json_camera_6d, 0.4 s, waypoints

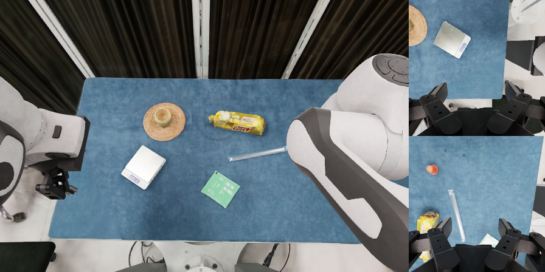R 264 37 653, -1 40 92, -1 92 -40, 68. L -279 72 556, 1 42 91, 0 91 -42, 85. Camera 851, 0 -38 -92
{"right": {"position": [0.264, 0.037, 0.653], "rotation": [1.000, 0.019, 0.005, -0.015, 0.917, -0.398], "gripper": 0.068}, "left": {"position": [-0.279, 0.072, 0.556], "rotation": [1.000, -0.008, -0.007, 0.004, 0.909, -0.417], "gripper": 0.085}}

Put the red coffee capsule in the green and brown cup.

{"right": {"position": [0.311, 0.000, 0.743], "rotation": [1.000, -0.011, 0.003, 0.011, 0.917, -0.398], "gripper": 0.059}, "left": {"position": [-0.279, 0.072, 0.556], "rotation": [1.000, -0.008, -0.007, 0.004, 0.909, -0.417], "gripper": 0.085}}
